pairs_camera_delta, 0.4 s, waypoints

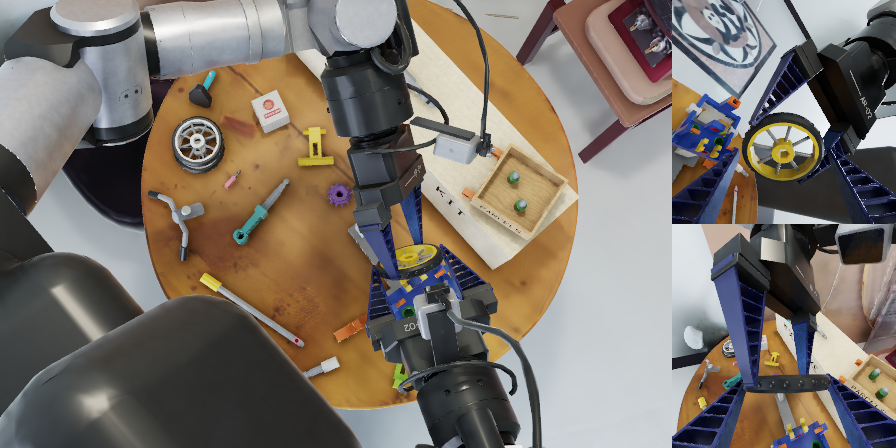R 85 44 999, -28 -80 53, 95 -30 5, 80. L 82 36 997, 30 91 28, -37 38 -85, 89. Camera 1312, 0 -16 -99

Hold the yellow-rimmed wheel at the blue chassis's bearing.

R: position x=+0 y=+0 z=+0 rotation rx=+0.0 ry=+0.1 rz=+0.0 grip=-40 | L: position x=-1 y=-5 z=-1 rotation rx=+0.4 ry=-0.4 rz=+0.1 grip=-1
